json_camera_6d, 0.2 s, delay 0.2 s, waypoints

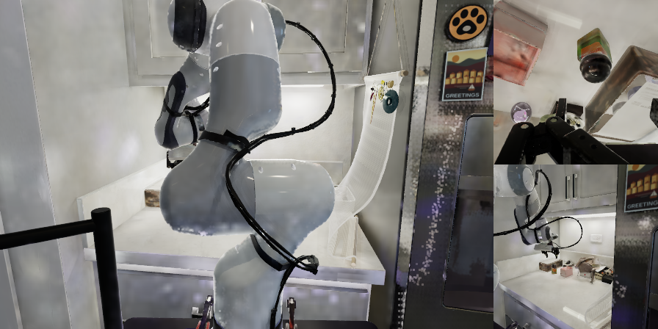R -230 37 1109, -9 77 63, -98 4 -20, 82. Camera 414, 0 -98 -21
{"arm": {"position": [-0.230, 0.037, 1.109], "rotation": [0.182, 0.638, -0.748, -0.979, 0.045, -0.201], "gripper": 0.082}}

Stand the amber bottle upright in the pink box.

{"arm": {"position": [-0.229, 0.045, 1.116], "rotation": [0.185, 0.638, -0.747, -0.978, 0.046, -0.203], "gripper": 0.082}}
